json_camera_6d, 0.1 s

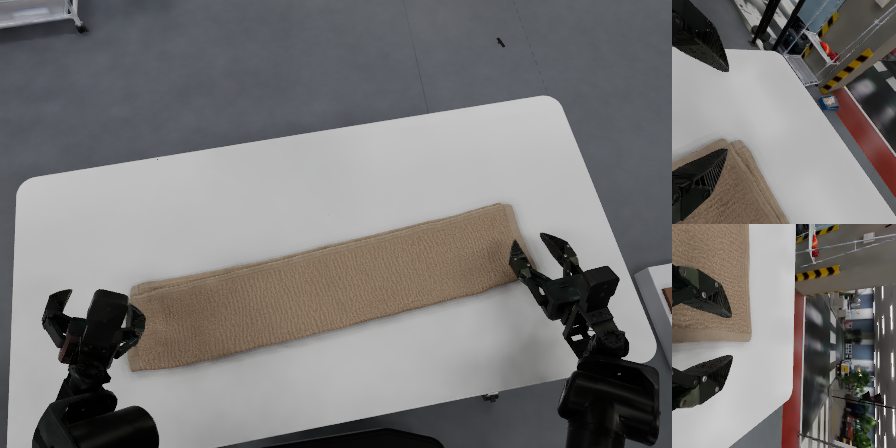R 371 30 1007, -22 -70 68, 97 -23 9, 51. L -422 125 940, -27 -45 85, 85 30 42, 95. Camera 999, 0 -36 -93
{"right": {"position": [0.371, 0.030, 1.007], "rotation": [-0.094, -0.676, -0.731, 0.970, -0.227, 0.085], "gripper": 0.051}, "left": {"position": [-0.422, 0.125, 0.940], "rotation": [0.447, -0.842, -0.304, 0.854, 0.300, 0.425], "gripper": 0.095}}

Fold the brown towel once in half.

{"right": {"position": [0.371, 0.032, 1.010], "rotation": [-0.094, -0.676, -0.731, 0.970, -0.227, 0.086], "gripper": 0.050}, "left": {"position": [-0.422, 0.125, 0.940], "rotation": [0.447, -0.842, -0.304, 0.854, 0.300, 0.425], "gripper": 0.095}}
